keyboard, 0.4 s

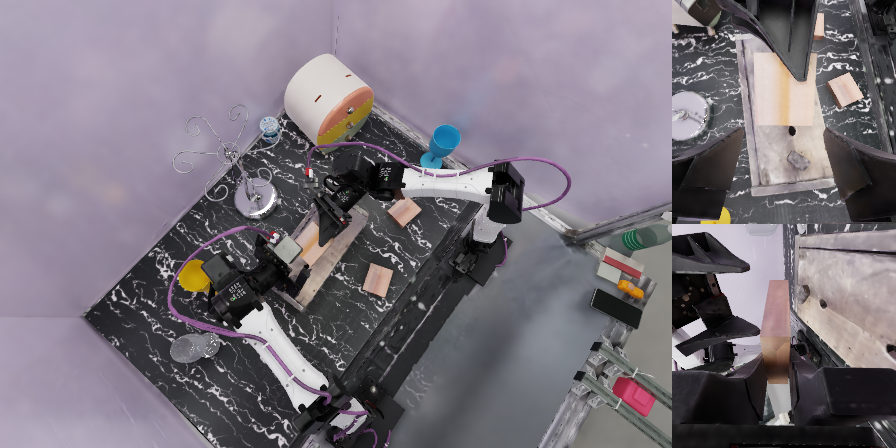R -23 817 198, -70 38 -60, 26 93 27, 21. L -88 798 150, 60 48 64, 73 0 -68, 90. Camera 1056, 1 96 28, 100 -1 0

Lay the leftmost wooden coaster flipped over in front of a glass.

R> x21 L> d7 f4 w8
